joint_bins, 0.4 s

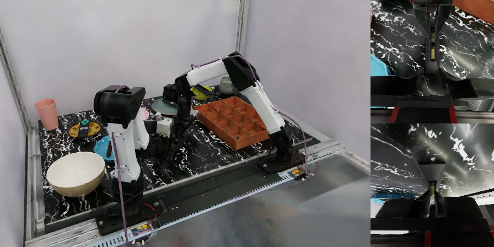R joints 36 130 101 -63 -13 88, 302 4 32, -14 17 -98, -78 -62 1, 9. L joints -37 88 13 46 13 7, 243 81 20, 55 -70 -46, -78 -62 1, 44. Camera -633 421 705, 78 -37 -51, -44 -90 0

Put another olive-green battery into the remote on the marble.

128 128 131 126 128 128 60 128 127 128 127 128 128 92
